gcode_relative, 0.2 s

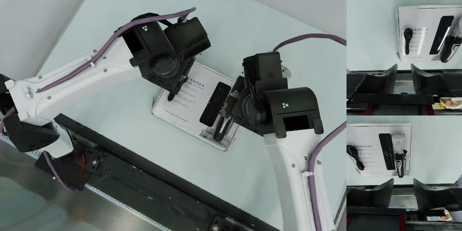R 306 -107 185, 26 -2 -97, 0 -100 2, 61. L 302 107 179, 25 0 -97, 0 -100 0, 42. Camera 148 3 757, 14 8 -99, 46 -89 0

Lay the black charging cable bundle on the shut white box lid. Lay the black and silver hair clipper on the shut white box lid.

T1 G91 G1 X0.0 Y0.0 Z0.0 A0.0 B0.0 C0.0 S61.6
T2 G91 G1 X0.0 Y0.0 Z0.0 A0.0 B0.1 C-0.2 S41.9
